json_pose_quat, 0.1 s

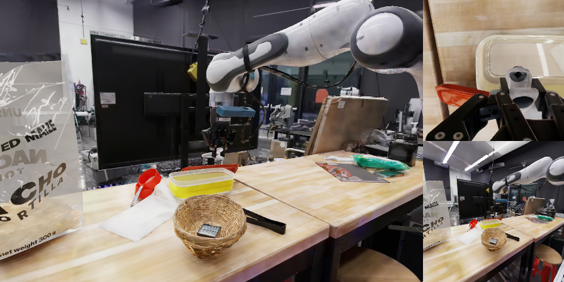R 641 74 145, 0 1 -100, 10 99 1, 32. Camera -32 604 345, 79 -58 -18, -59 -81 4
{"arm": {"position": [0.641, 0.074, 0.145], "rotation": [0.001, 0.051, 0.999, 0.007], "gripper": 0.032}}

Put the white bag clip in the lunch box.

{"arm": {"position": [0.650, 0.082, 0.141], "rotation": [-0.001, 0.081, 0.997, 0.003], "gripper": 0.000}}
